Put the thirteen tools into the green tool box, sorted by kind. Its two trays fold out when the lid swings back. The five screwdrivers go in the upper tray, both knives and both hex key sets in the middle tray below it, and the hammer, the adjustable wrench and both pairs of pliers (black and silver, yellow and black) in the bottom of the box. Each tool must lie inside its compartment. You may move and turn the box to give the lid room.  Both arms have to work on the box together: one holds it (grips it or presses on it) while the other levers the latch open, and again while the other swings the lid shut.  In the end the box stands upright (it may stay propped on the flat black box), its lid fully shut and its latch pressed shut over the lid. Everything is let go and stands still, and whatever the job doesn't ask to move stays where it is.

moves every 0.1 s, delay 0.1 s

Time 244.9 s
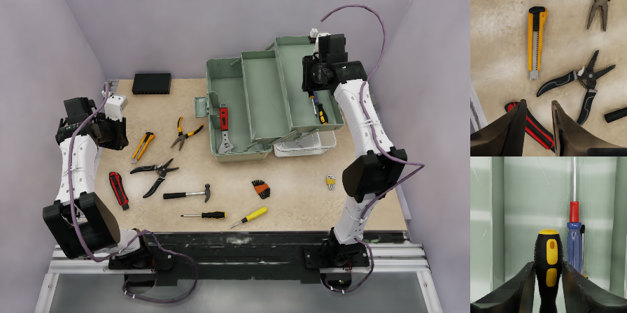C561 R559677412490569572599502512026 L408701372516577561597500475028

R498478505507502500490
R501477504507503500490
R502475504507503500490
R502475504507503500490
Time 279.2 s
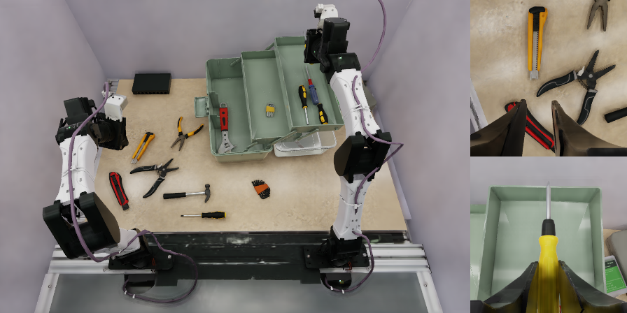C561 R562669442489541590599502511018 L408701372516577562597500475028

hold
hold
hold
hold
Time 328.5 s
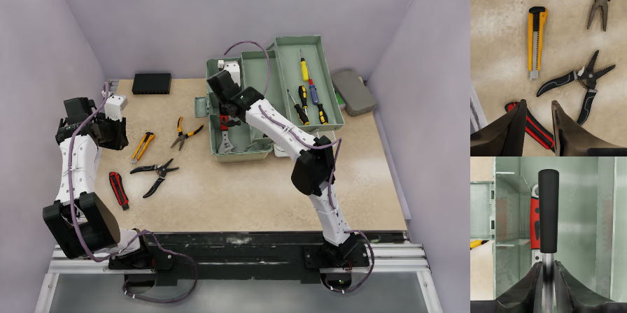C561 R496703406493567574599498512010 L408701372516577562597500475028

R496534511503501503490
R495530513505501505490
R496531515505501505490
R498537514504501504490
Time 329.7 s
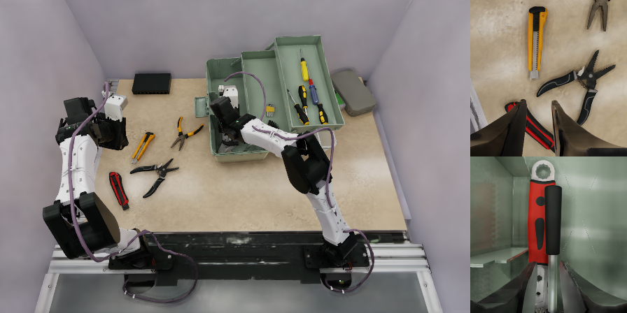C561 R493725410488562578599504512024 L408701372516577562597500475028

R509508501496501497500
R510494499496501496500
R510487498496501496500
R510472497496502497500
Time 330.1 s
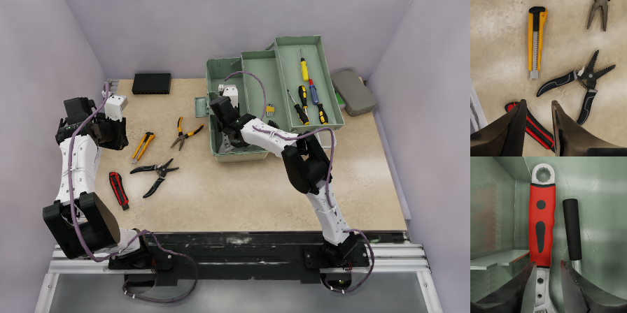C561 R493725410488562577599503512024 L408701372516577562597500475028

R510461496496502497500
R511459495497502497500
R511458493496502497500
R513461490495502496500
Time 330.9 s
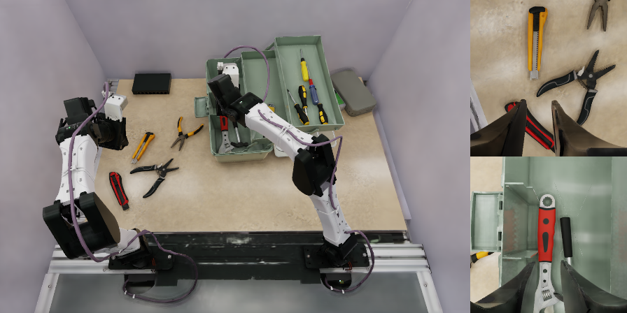C561 R493697409487561578599504513024 L408701372516577562597500475028

R512475478494505496505 L502504500501505499506
R513483469493508495505 L505508499501510499506
R515489461492510495500 L508512498501515499505
R512492468493509495500 L508513498500513499500
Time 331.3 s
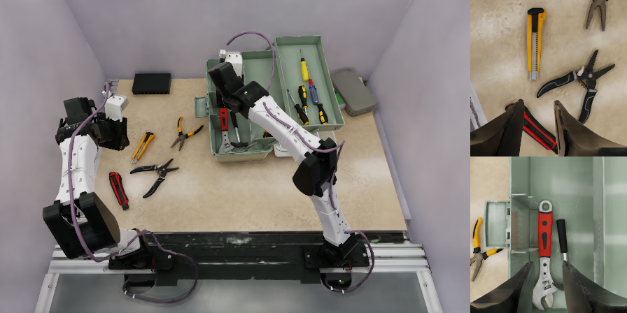C561 R494687405490562578599504509028 L409701372518577562595501470033

R518486467495510497506 L509516497500515498500
R526482467496511498506 L510518497500516498500
R533483462495512498505 L512520496500518498500
R529490470495511497500 L510517497499515498500
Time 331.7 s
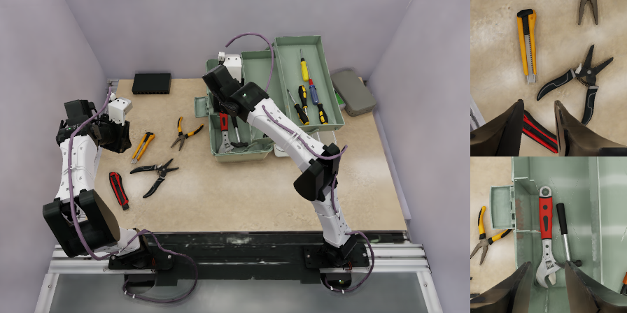C561 R497679395493562578600506504033 L411704372526576559591501459033

R531497471495510496505 L511516497500516498508
R534507471493509495505 L511517496500516498508
R540513466491509494500 L513518494499518497506
R533509474493508495500 L512517493499515497500
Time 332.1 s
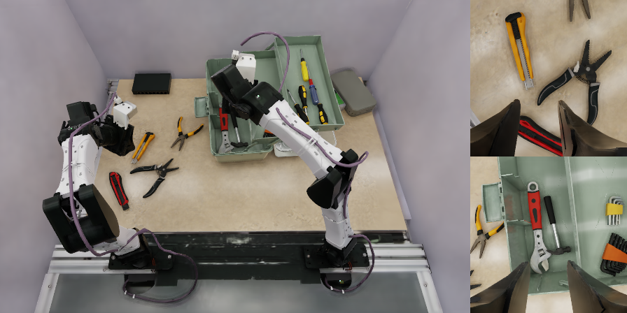C561 R505675387497564577600507498038 L412707372533576557585503447041

R535506476495507497505 L512518493498516496500
R538509477495507496505 L513518492498516496500
R545516473493507495500 L514520491498518496500
R533511482494506497500 L513516491498515496500
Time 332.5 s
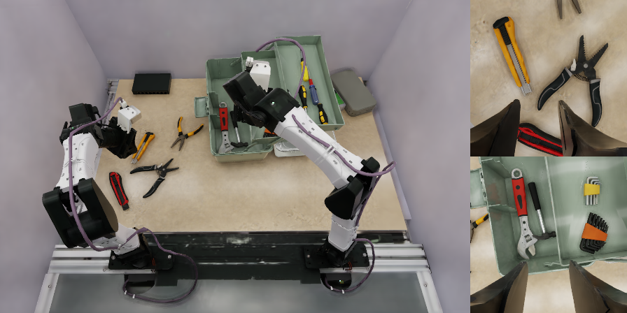C561 R514673379500566576600507495042 L414710372540576552577503437041

R536511485494506497505 L514515491498516496505
R538514486493505497505 L514516490498516496505
R546523481491505496500 L516518490498518496500
R534519485492503497500 L514515491498515496500
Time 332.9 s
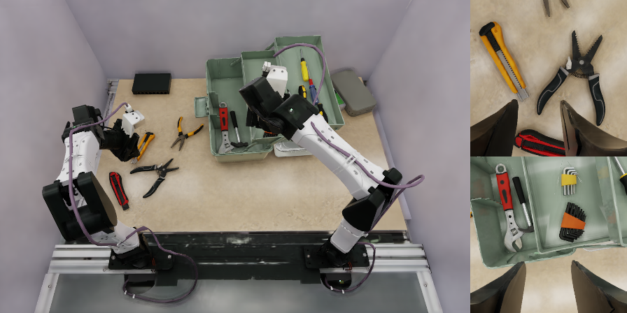C561 R525673374503567575599507490046 L416714371546576546569503427046

R533516486493502498500 L515514491499516496500
R533517487493501498500 L515513491499517495500
R541524484490501496500 L516515491499518495500
R533521488491500496500 L514512491498515495500
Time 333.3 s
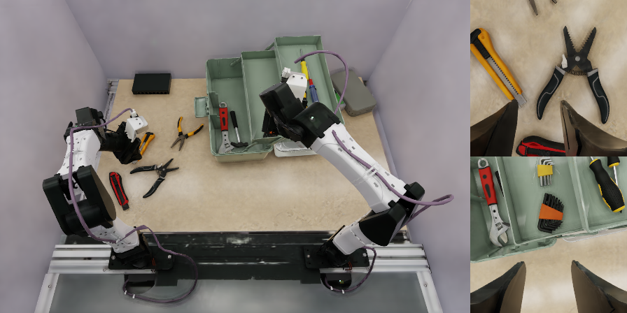C561 R536674369504568573599508488046 L417718370552576540558502419046

R531519488492499497500 L515510492499515495500
R532522487491498497500 L516508493500516495500
R540527484489498496500 L517510494500519495500
R531522489490499496500 L516507495499515495500
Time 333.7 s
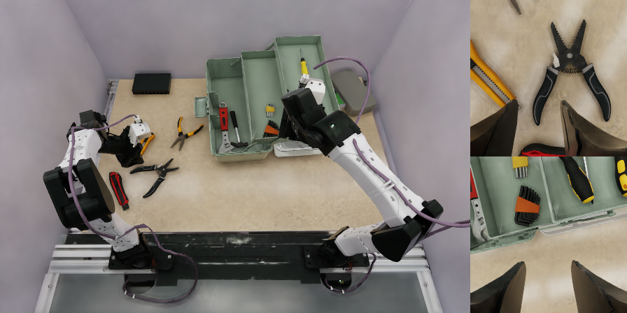C561 R547676366504570571599508487046 L419722369557576533548502412046

R529520489491497497500 L516506496500516495500
R530522488490496497500 L517505495501517495500
R539528485488496496500 L518506495501519495500
R530523488489497497500 L517504495500515495500
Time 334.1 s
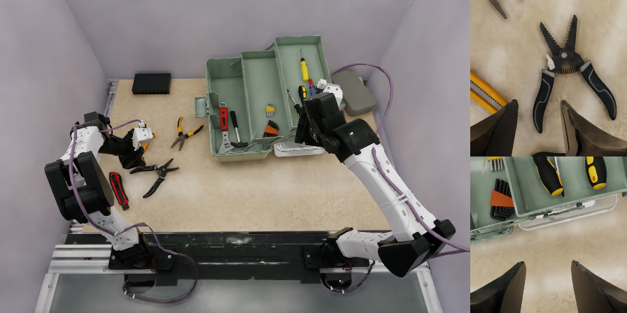C561 R558678362505571570599507486046 L420726369561575526536503407046

R528522488489495497500 L515500495499511495500
R529524488488494498500 L512496496499506495500
R538530486486495497500 L510494497499504495500
R528524489488495498500 L510495497499503495500
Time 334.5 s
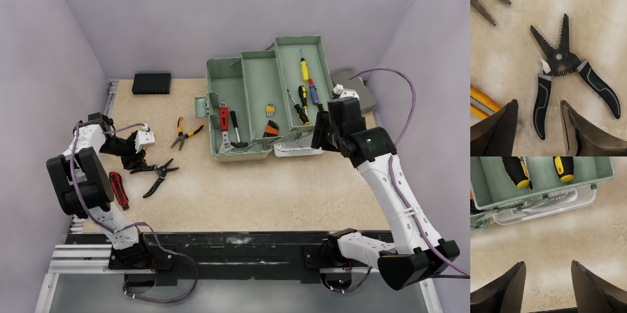C561 R570680359505574568599505487046 L421727368562575522529504404046

R525523488488493499500 L511496497498503494500
R526524487487492499500 L510497497498502495500
R537529485485493499500 L507498498498501496500
R527525487486494500500 L504499498
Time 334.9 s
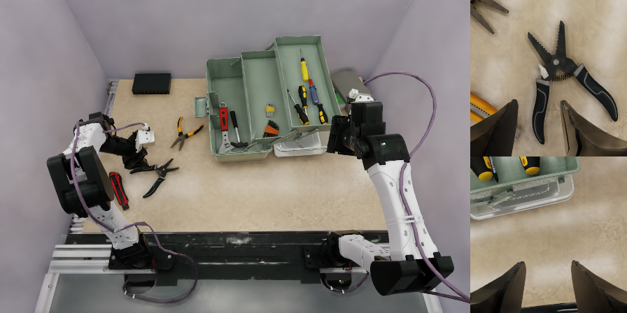C561 R581682357507575565599502488046 L424726368566573519527501404046

R525526486486491501500
R525527484485490502500
R532529483484491502500
R525527484484492502500
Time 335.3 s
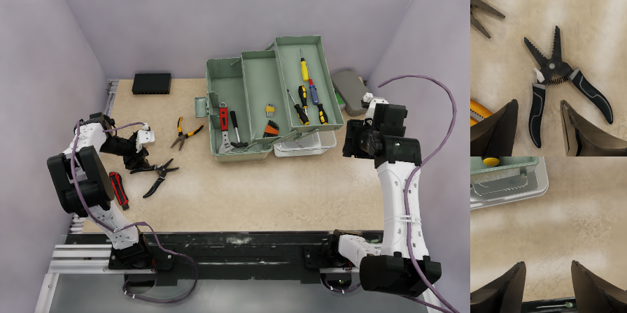C561 R592684355508578563599499490046 L424725367567572519527500404046

R517527487484490503500
R512526489485491505500
R513524489486493505500
R512522490487494505500
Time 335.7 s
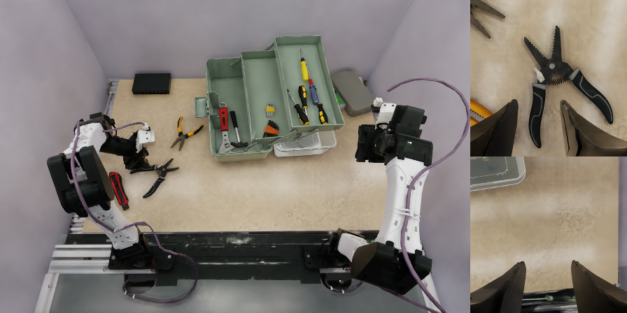C561 R600687352507581558600496495046 L424726367567572519527500404046

R508520491488494506500
R505518492489495506500
R504517493489496507500
R503515493490496507500
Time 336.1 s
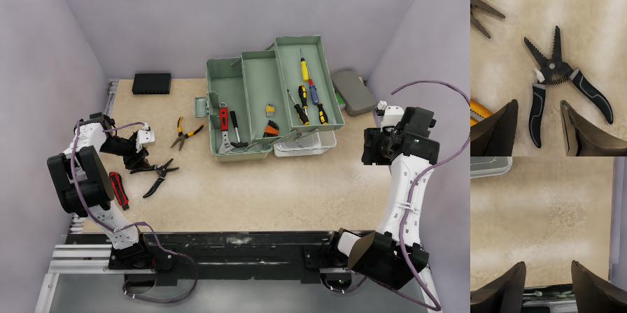C561 R603689351506583555600494498046 L424726367567572519527500404046

R504515493490497507500
R504513494490497507500
R501511495491498507500
R498510496492498507500
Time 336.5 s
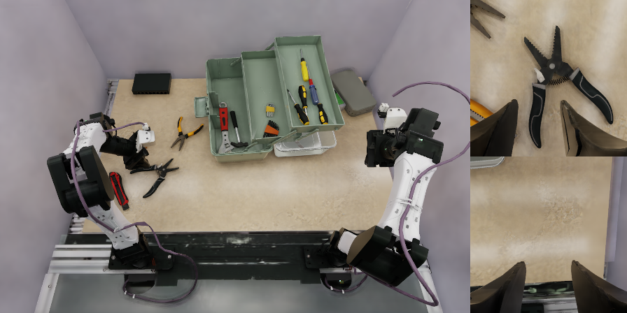C561 R606691350505585553600494500046 L424726367567572519527500404046

R496510496493499507500
R495510496493499508500
R495510496493499508500
R495510496493500508500
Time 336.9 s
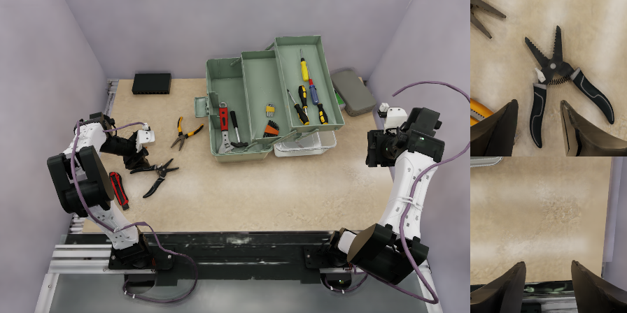C561 R606691350504585552600494501046 L424726368567572519527501404046

R496509496494500507500
R496506497495500505500
R497502498498500503500
hold
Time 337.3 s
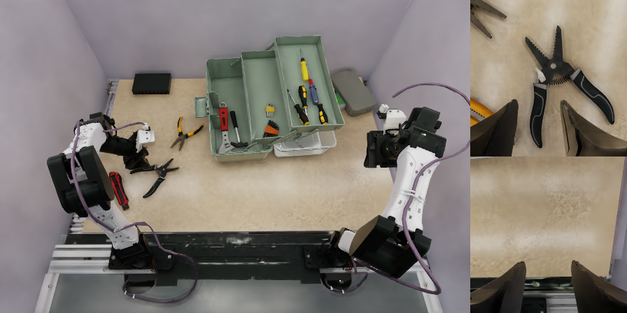C561 R605693349499588547600500502046 L424726368566572519527501404046

hold
hold
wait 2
L498515499500502501500
L496529499500503501500
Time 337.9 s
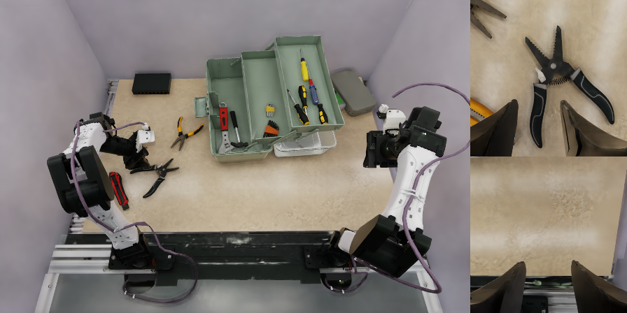C561 R605693349498588547600501502046 L424726368566572519527501404046

L496538499500503501500
L497541496
L499537494
L499532495
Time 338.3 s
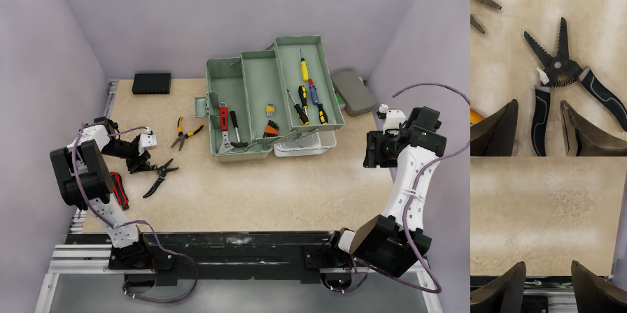C561 R605693349498588547600501502046 L424736369567572517525500403046

L499527496
L499523494
L500516493
L500511492
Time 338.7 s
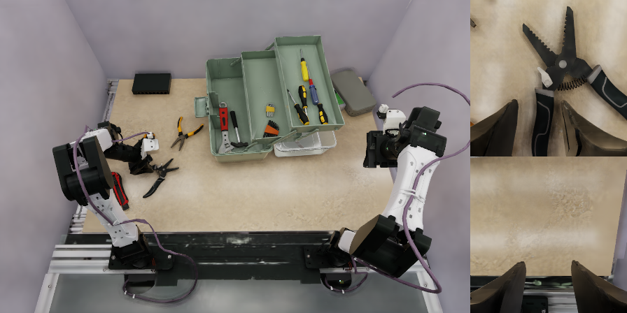C561 R605693349498588547600501502046 L423741370567572518525502403046

L500508491
L501508490
L501508489498501500460
L501508489498501500460
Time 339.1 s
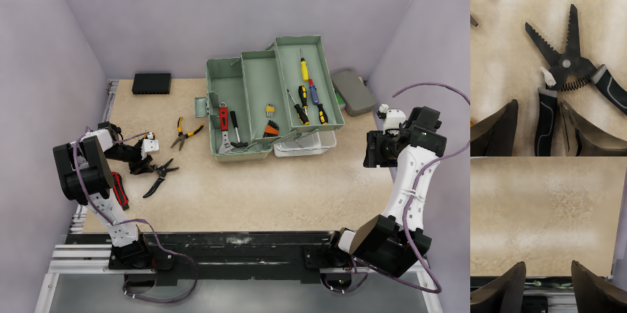C561 R605693349498588548600501502046 L423741370566572519525503403035

L501506490498501500465
L500505493498501500482
L500505493498501500481
L500505493498501501481
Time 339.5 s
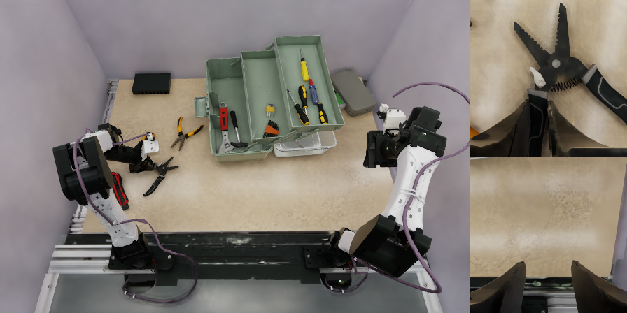C561 R605693350498588548600501502046 L424742369567572519525502403019

L501484493
L502464493498500501490
L509442497499494502490
L516421505501488502490
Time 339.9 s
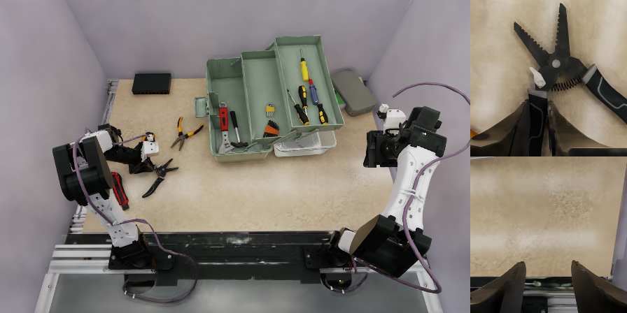C561 R605693350498588548600501502046 L423740366566573516524499403019

L514428513504488502490
L522424518505484501490
L525428517503480500490
L533423519503475501490
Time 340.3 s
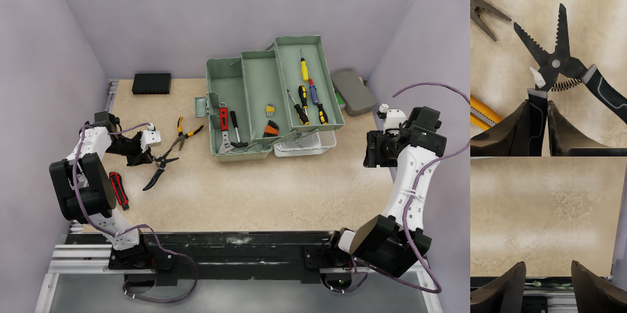C561 R605693350499588548600501502046 L428723368560576525534503406019

L526432520505480501490
L527427524507477501490
L529431527508474501490
L538427531509470503490
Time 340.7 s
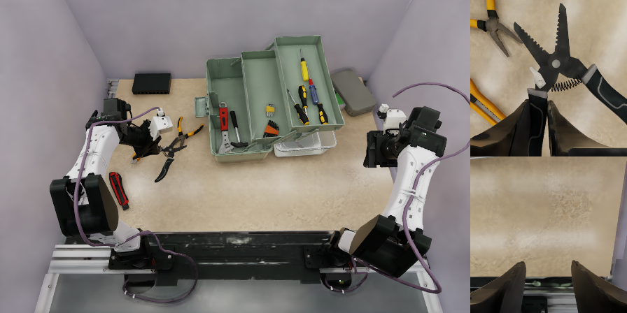C561 R605693349499588548600500502046 L436709371551579533549505413019

L533435528511476501490
L533436531514474501490
L533440532515471502490
L539443535516470503490
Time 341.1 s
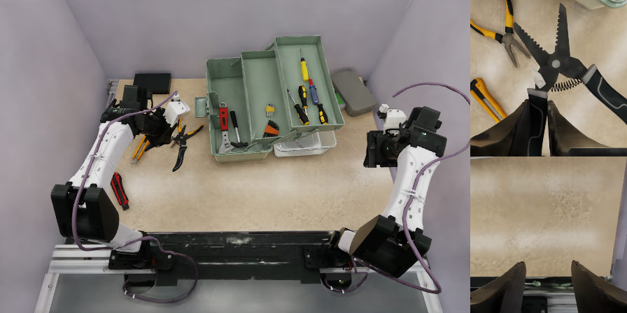C561 R605693349499588548600500502046 L447699375538582543563511423019

L548444537518472502490
L538454537517472501490
L534464537517472501490
L536466537518473500490
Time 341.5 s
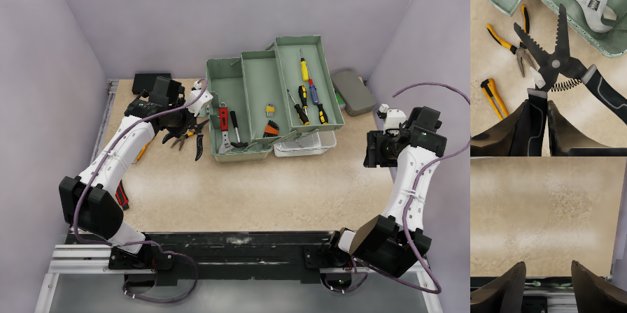C561 R605693349499588548600500502046 L461693381521582553573523436019

L539464536520475499490
L543463537522476498490
L543464536524476498490
L541466535524477497490
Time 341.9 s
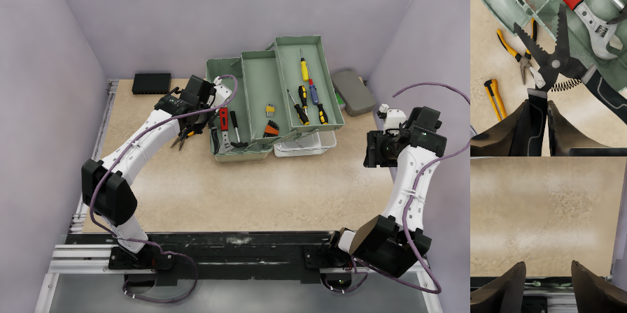C561 R605693349499588548600500502046 L472694387505579561578535449019

L532466529521480495490
L527465527521482494490
L523463524520484494490
L523464522520486494490
